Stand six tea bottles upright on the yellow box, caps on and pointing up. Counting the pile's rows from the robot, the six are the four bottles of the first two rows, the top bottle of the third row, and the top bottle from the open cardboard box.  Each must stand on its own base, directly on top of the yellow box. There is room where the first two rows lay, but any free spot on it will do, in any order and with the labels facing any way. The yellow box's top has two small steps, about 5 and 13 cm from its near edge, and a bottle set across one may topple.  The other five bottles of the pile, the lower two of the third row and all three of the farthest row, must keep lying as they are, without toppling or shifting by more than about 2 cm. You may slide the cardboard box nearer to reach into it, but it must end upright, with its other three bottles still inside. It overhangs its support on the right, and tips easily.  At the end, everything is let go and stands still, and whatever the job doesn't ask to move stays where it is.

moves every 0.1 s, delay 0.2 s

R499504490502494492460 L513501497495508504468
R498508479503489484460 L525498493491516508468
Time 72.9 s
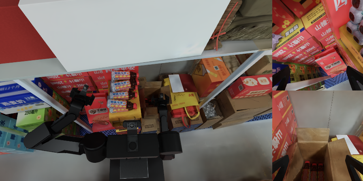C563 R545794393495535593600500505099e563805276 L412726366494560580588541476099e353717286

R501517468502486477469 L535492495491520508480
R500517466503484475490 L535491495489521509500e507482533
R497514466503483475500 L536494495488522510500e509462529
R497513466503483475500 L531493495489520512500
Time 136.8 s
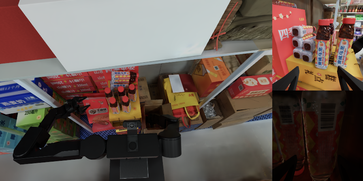C563 R526897358474596489404474496071e568786333 L414742356589500546546499411067e353706271

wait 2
R500501499
R500503498
R501504497
R501505496
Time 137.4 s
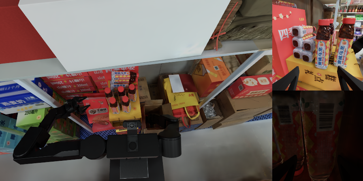C563 R525897358474596489404473495071e568786333 L414742356589500546546499411067e353706271

R501504496500500500460
R501503495499500499460
R502503495499500499460
R505503495499500499460
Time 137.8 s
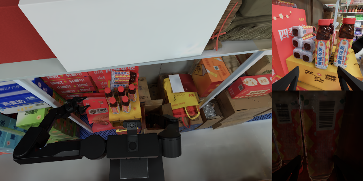C563 R524898358473596489404472495052e567787333 L414742356589500546546499411067e353706271

R505503495499500499460
R505503495499500499460
R505503495
R505503496
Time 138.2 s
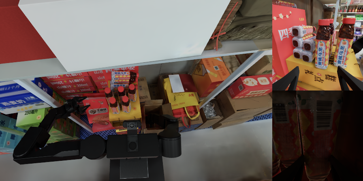C563 R524898358473596489404472495045e567787333 L414742356589500546546499411067e353706271

R504503496
R506502497500500497490
R509502496500500495490
R511502496500500493490
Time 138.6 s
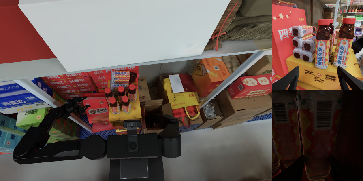C563 R524898358473596489404472495045e567787333 L414742356589500546546499411067e353706271

R512502496499499492490
R513502496499499492490
R516502497500499491490
R516503497500499493490
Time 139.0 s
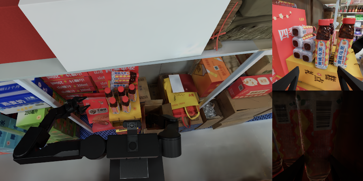C563 R524897358478597490403477496044e567787333 L414742356589500546546499411067e353706271

R515503497500498495490
R515504498499498496535
R515504497499498496535
R515504498500499496531
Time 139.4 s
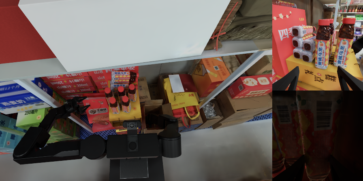C563 R524897358481598490402481497045e566787333 L414742356589500546546499411067e353706271

R508502497500498498510
R506502497
R504502498
R504502497
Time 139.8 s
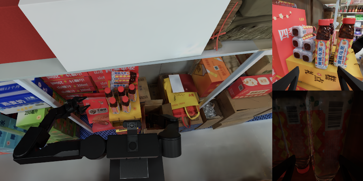C563 R528898358483598489402483497076e567786334 L414742356589500546546499411067e353706271

R506505498
R505509498
R506513498500499497500
R506516497500500496500
R505518497501500496500
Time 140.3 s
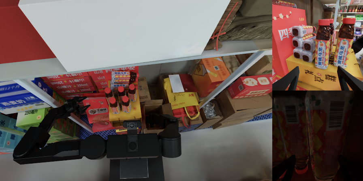C563 R527898358481598488402481496076e567786334 L414742356589500546546499411067e353706271

R505522497501500496500
R506522497501500496500
R505521497501500495500
R506522497500500495500
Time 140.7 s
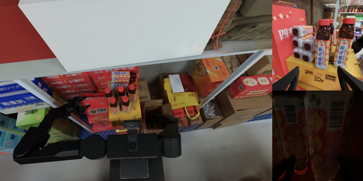C563 R527898358481597488402480496076e566786334 L414742356589500546546499411067e353706271

R505522497500500496500
R506522498501500496500
R506522497501500496500
R506522497501500496500
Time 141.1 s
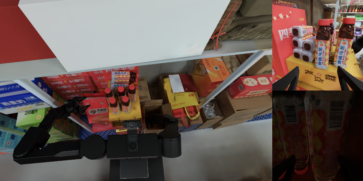C563 R527898358481598488402481496076e566786334 L414742356589500546546499411067e353706271

R506522497500499496500
R505522497500499496500
R506522498501500496500
R505522497501500496500
R505522497500500496500
R505522497500500496500
R500500500500500500500
hold
R501500500
R502495500
R501492500500500502500e512496499
R496489500501499505500
R494493501501499507500
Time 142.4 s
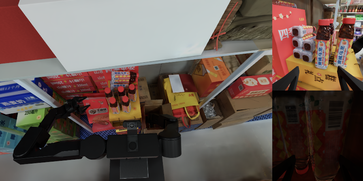C563 R527898358482598488402482497076e567786334 L414742356589500546546499411067e353706271

R493498500501499508500
R496499503501500505500
R498498503
R499497504
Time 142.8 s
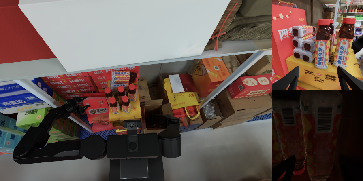C563 R526897357475596488403475495076e569786333 L414742356589500546546499411067e353706271

R498497505
R498497505
R498497504
R499497504
R498497504
R499498503
R499499502
hold
R497503501
R496508501500501500500
R500512501
